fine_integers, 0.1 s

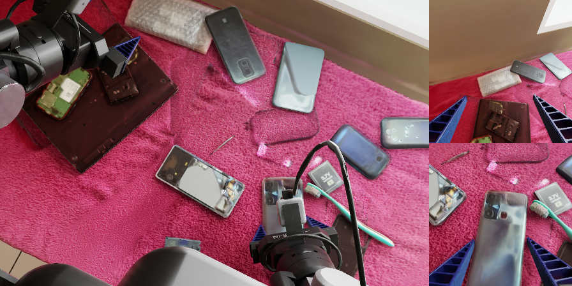R 292 -77 11, 47 35 -81, 59 -81 0, 84. L 437 317 227, 78 -21 -59, -26 -96 -1, 103. Camera 136 -9 1121, 21 10 -97, 44 -90 0
29151,-7655,1125,-26785,-8798,-8686,8353,43679,31701,22741,26760,-3653,13690,10340

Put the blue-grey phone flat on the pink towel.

29152,-7670,1128,-26795,-8797,-8667,6118,43679,31701,22742,26760,-3653,13690,10340
